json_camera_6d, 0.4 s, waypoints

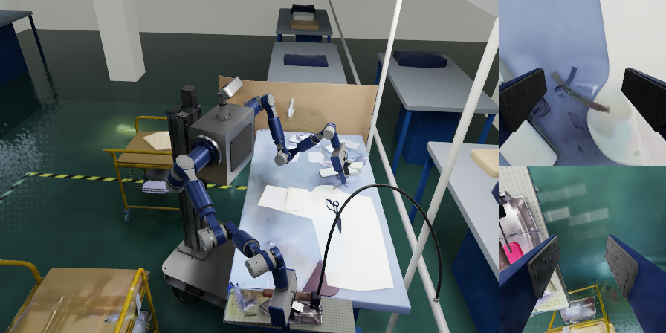R 126 508 1218, 17 84 51, -32 54 -78, 47. L 522 56 2056, 35 85 40, -39 52 -76, 79. Base. Head 6 52. Camera 1284, 0 -83 -56
{"right": {"position": [0.126, 0.508, 1.218], "rotation": [0.932, 0.033, -0.361, -0.321, 0.537, -0.780], "gripper": 0.047}, "left": {"position": [0.522, 0.056, 2.056], "rotation": [0.852, -0.105, -0.513, -0.392, 0.522, -0.757], "gripper": 0.079}, "base": [0.000, 0.000, 0.000], "head": [0.104, 0.907]}

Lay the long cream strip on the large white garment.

{"right": {"position": [0.126, 0.508, 1.217], "rotation": [0.932, 0.033, -0.361, -0.321, 0.537, -0.780], "gripper": 0.046}, "left": {"position": [0.487, -0.013, 2.178], "rotation": [0.916, -0.386, -0.108, 0.142, 0.565, -0.813], "gripper": 0.080}, "base": [0.000, 0.000, 0.001], "head": [0.103, 0.906]}
